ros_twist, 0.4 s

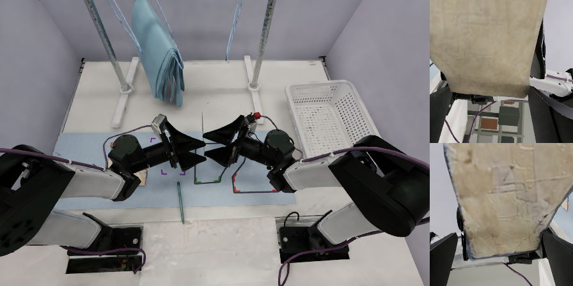R 250 6 161, 43 90 -7, -14 -1 -99, 89. L 229 33 160, 40 -91 -6, 10 -2 99, 77. Camera -10 7 692, 44 -3 -90, -1 -100 3

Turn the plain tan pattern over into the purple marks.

right_twist: {linear: {x: 0.003, y: -0.060, z: -0.002}, angular: {x: 0.00, y: 0.00, z: 0.01}}
right_gripper: {position: 0.091}
left_twist: {linear: {x: -0.003, y: 0.012, z: -0.001}, angular: {x: 0.01, y: -0.01, z: 0.00}}
left_gripper: {position: 0.037}
